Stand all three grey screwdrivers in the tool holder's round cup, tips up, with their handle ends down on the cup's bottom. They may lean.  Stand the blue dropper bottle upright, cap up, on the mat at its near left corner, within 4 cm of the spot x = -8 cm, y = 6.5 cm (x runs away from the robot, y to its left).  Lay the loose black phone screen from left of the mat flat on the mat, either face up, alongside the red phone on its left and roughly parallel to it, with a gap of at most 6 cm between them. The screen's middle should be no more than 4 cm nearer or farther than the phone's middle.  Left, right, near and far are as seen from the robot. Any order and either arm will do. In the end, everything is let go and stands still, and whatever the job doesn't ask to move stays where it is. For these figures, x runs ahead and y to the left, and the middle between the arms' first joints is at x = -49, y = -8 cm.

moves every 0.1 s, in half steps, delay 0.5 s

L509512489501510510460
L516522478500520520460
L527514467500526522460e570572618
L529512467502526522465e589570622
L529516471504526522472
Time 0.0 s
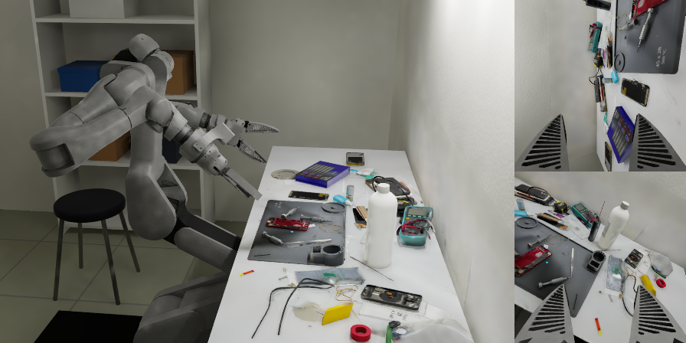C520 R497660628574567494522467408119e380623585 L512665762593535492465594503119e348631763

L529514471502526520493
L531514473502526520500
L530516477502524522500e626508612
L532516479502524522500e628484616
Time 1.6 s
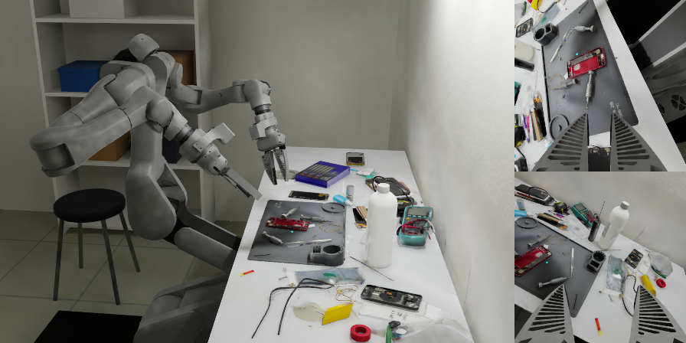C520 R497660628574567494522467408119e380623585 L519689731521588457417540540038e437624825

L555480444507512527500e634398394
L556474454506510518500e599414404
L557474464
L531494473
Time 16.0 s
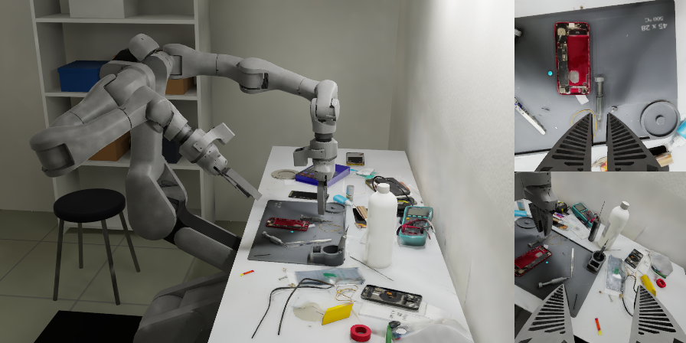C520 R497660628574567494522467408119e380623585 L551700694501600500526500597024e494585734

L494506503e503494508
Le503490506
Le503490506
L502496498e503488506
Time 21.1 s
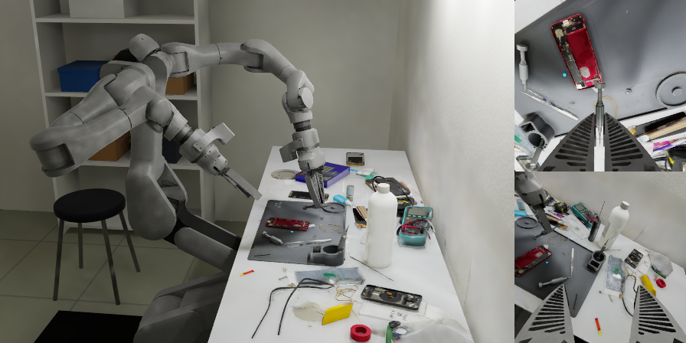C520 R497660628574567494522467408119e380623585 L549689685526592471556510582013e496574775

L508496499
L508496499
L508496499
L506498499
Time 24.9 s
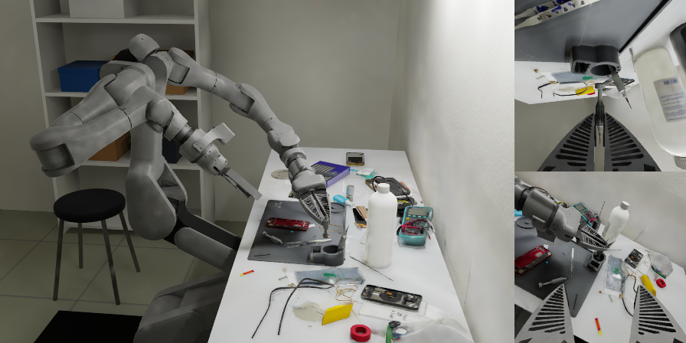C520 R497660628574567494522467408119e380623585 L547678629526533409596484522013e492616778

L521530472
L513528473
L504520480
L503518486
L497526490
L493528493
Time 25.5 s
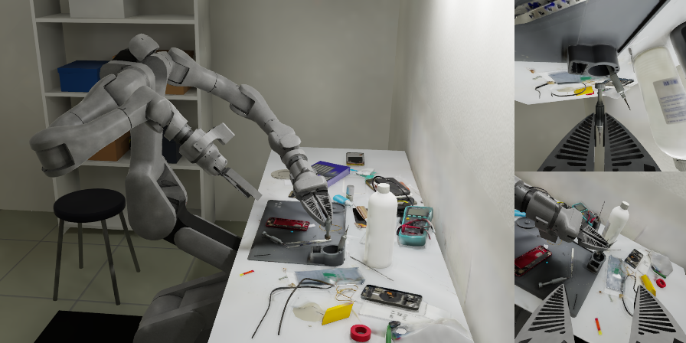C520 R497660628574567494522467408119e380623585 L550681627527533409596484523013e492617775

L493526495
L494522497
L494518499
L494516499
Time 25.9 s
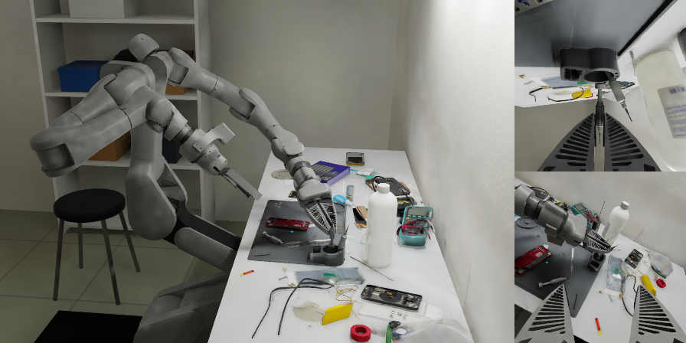C520 R497660628574567494522467408119e380623585 L551684624527533409596484523013e492619770

L496514498
L496514498
L496512498
L494512499
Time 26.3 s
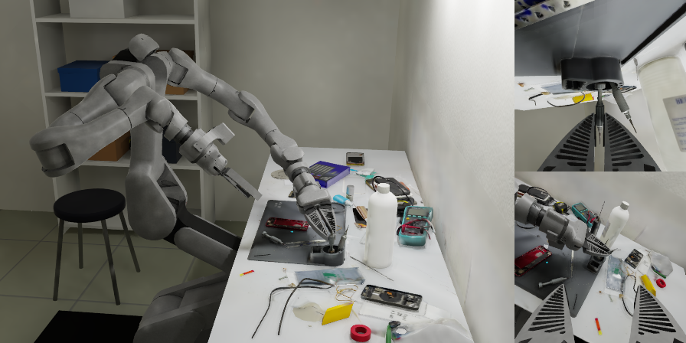C520 R497660628574567494522467408119e380623585 L551689623527533409596484522013e491621768

L494508499
L496506498
L498504498
L496502498
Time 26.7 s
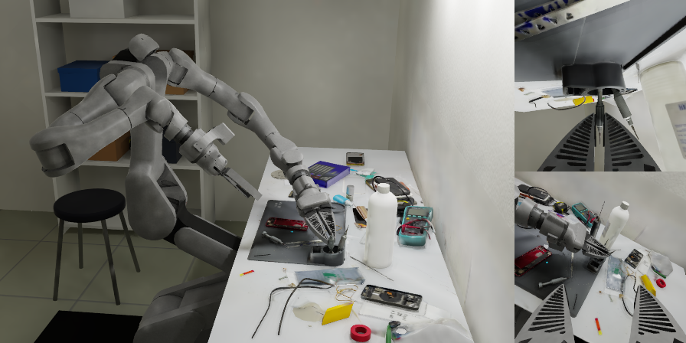C520 R497660628574567494522467408119e380623585 L551691623527533409596484522013e491622767

L496502500
L496502500
L496502500
hold
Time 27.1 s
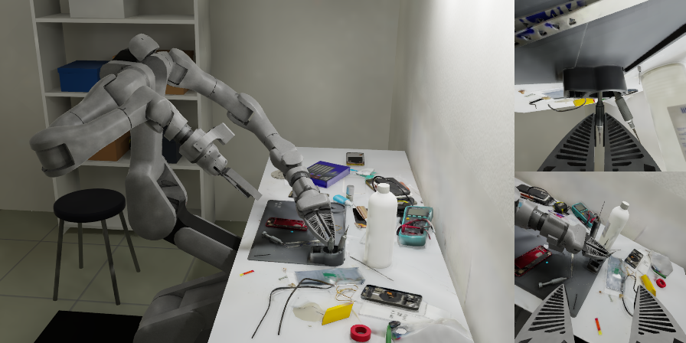C520 R497660628574567494522467408119e380623585 L551692623527533409596484522013e491623766

hold
hold
hold
L500500500500500498514
L500500500500500498513
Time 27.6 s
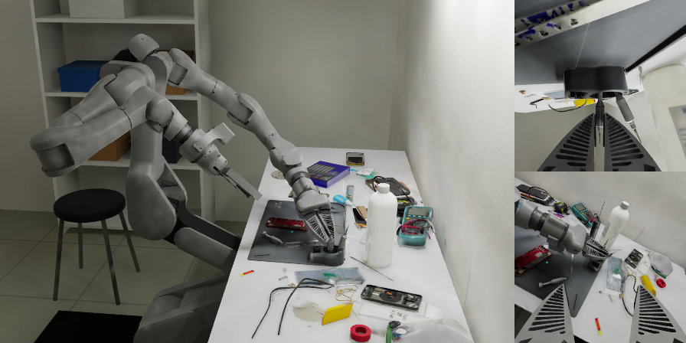C520 R497660628574567494522467408119e380623585 L550692622526533409596484522013e491623766

L500500500500500500509
hold
hold
hold
L493462511
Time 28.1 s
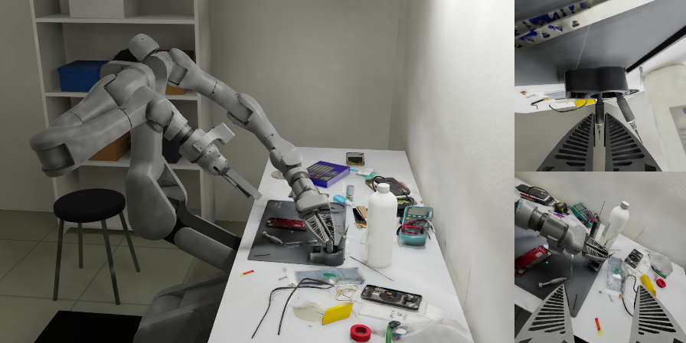C520 R497660628574567494522467408119e380623585 L550692623526533409596484522020e491623766

L484422520
L494420543507490507500
L506440564516480517500
L505454572520478522500
L505454570520478520500
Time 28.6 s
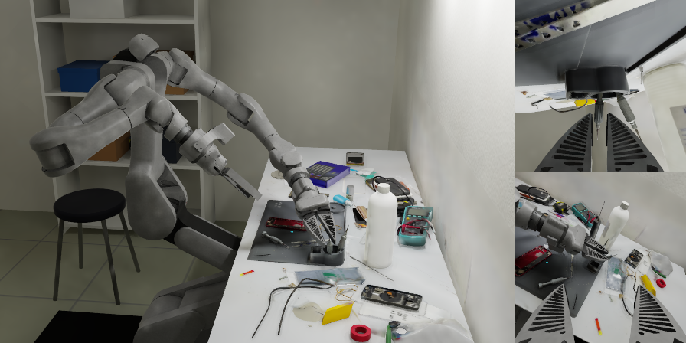C520 R497660628574567494522467408119e380623585 L548690623526533409596484521024e491621769

L505454570520476520500
L503454570520478520500
L503452568520478520500
L505452568520478520500
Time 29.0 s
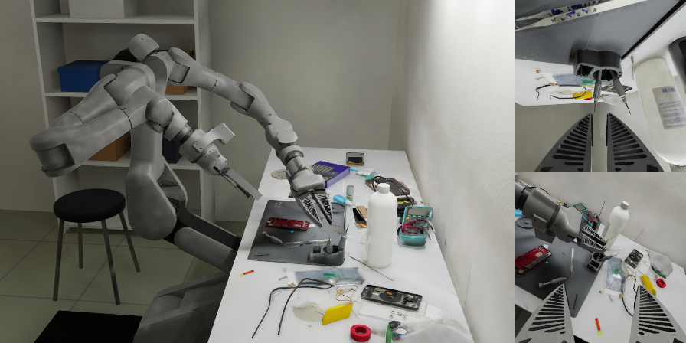C520 R497660628574567494522467408119e380623585 L547678633531543415595492531024e492611780

L505452566518478520500
L507450566518478518500
L508468537511488509500
L507482509
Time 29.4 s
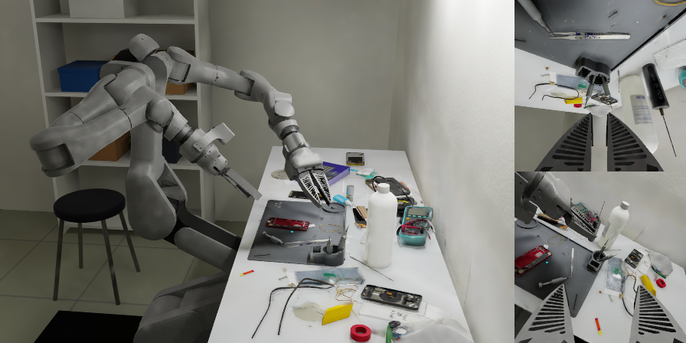C520 R497660628574567494522467408119e380623585 L548669647536560428588502547024e493600786

L500496500
hold
hold
hold
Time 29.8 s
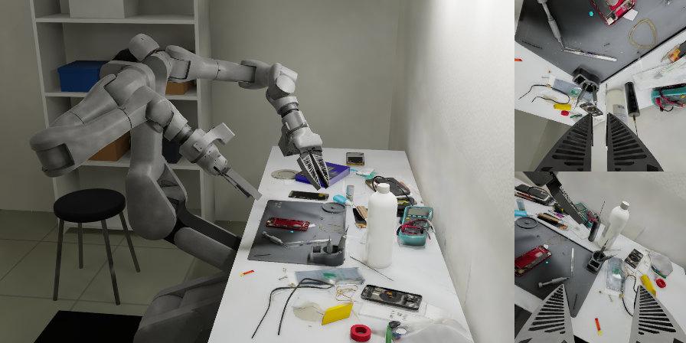C520 R497660628574567494522467408119e380623585 L548661659537571441581506559024e493592787

hold
L501510508502498504500e502494498
L501540534509494509500e502486498
L505578574520488516500e500474500
L512602617526482523500e498462502
L520608657531474527500e497452506
L525604690533466527500e493448511
L527586714533460527500e489446515
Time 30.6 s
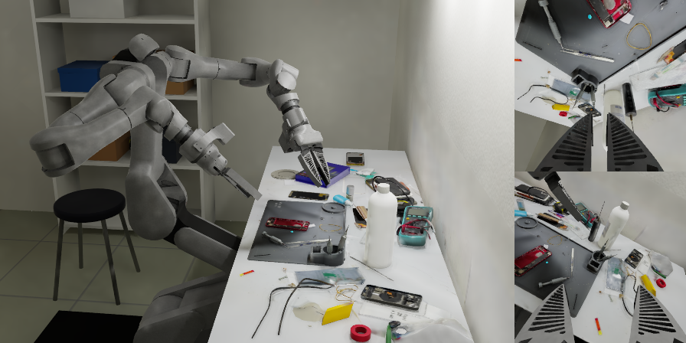C520 R497660628574567494522467408119e380623585 L548663660536573442580507559024e494590787

L526564722529456525500e486448518
L524542721526452521500e484450520
L518522703522454518500e482456520
L515506673515460513500e484464520
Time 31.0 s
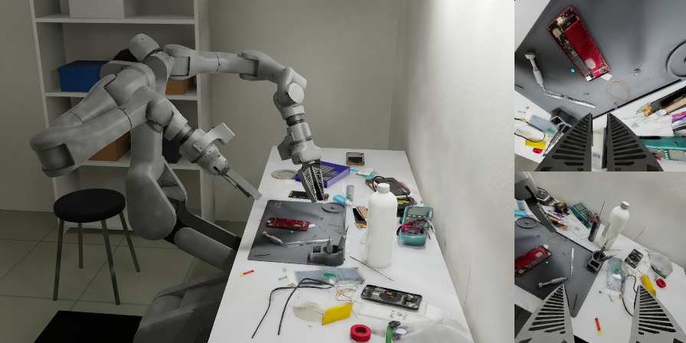C520 R497660628574567494522467408119e380623585 L547690691525591466567509573024e493582788

L509498632511468507500e486472518
L506494580506478503500e489482511
L509494531502490500500e496492504
L507496509
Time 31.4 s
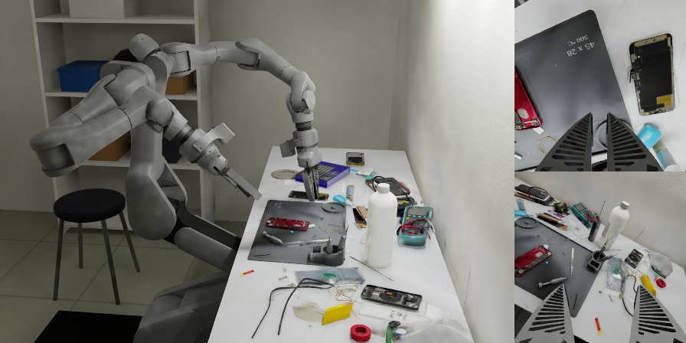C520 R497660628574567494522467408119e380623585 L548702734514599491540503592024e491574790

L502500504
hold
hold
hold
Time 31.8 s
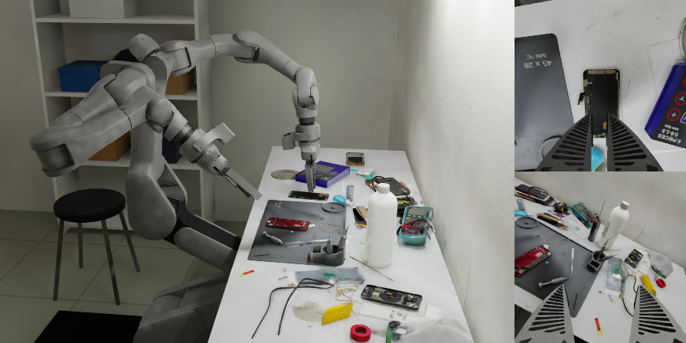C520 R497660628574567494522467408119e380623585 L548702751510599498526500597024e489569793

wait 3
L500504500500500500540
L500508500500500500540
L500512502500500500540
L500514502500500500524
L500514502500500500514
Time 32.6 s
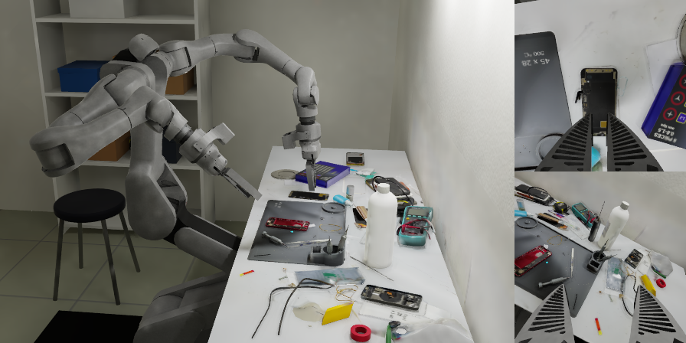C520 R497660628574567494522467408119e380623585 L549702752511599498525500597024e489569793

L500514502502500500505
L500512502
L500512502
L500514504
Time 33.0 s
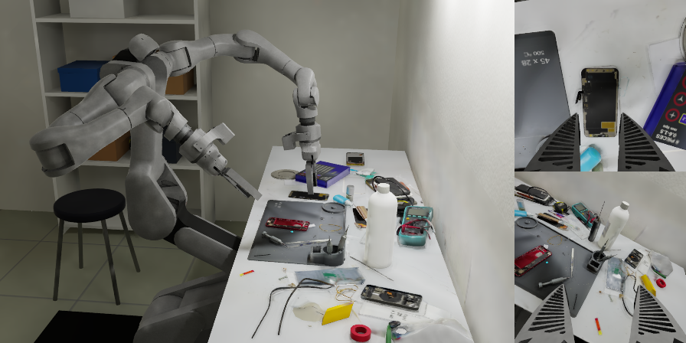C520 R497660628574567494522467408119e380623585 L549704752511599497525500597079e489570793

L500514504
L500514502
L500514502
L500514502
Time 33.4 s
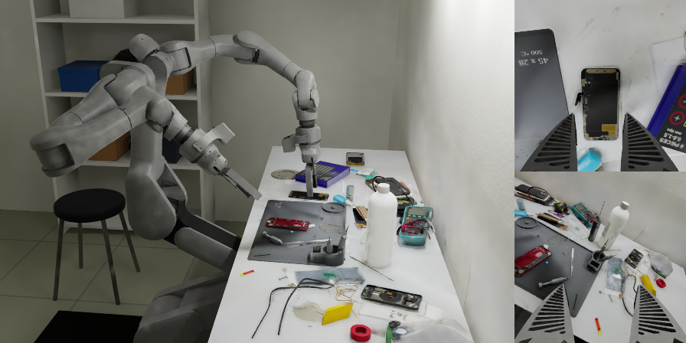C520 R497660628574567494522467408119e380623585 L549706752511599497524500597082e489571792

L500514502
L500512502
L500508502
L500500500
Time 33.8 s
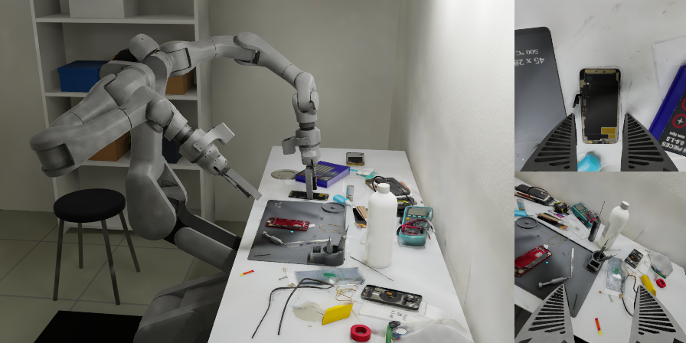C520 R497660628574567494522467408119e380623585 L549708752511599497524500597083e490572792

hold
L500500500
L498498502
L498496502
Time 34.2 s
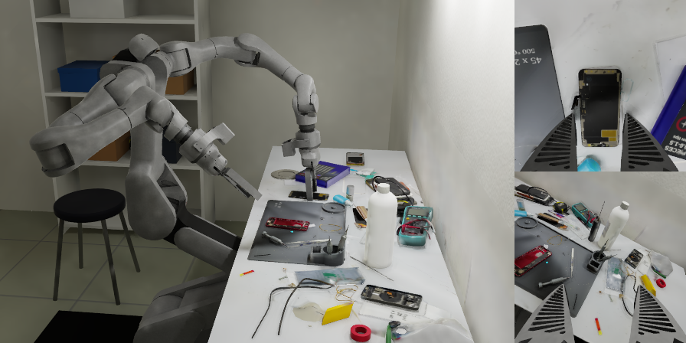C520 R497660628574567494522467408119e380623585 L549709752511599497524500597083e490573792

hold
hold
hold
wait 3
L498500500498500500495
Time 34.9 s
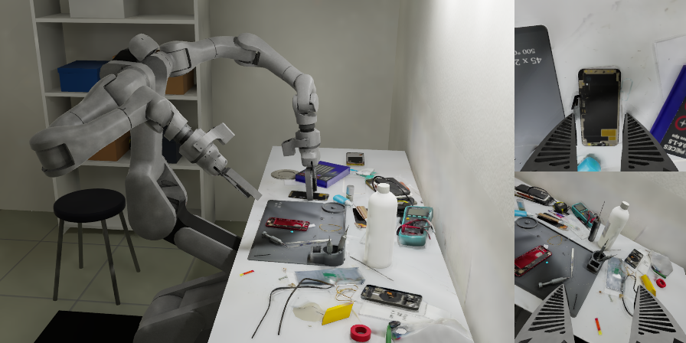C520 R497660628574567494522467408119e380623585 L549709752511599498525499597083e490573792

L498500500500500500495
L500500500500500500492
L502500500500500500492
L500500498500500500492
L500500498500500500492
L500500498500500500492
L500500498500500500492
L500500500500500500492
